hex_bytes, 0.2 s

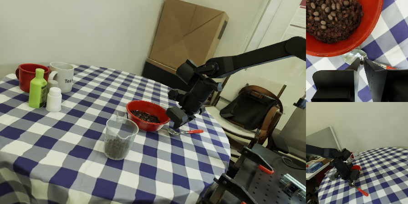R 180 301 562, -16 98 14, 63 -1 78, 6. Camera 338, 12 38 92, 96 -29 0

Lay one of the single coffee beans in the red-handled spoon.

8027FF837800800800F45
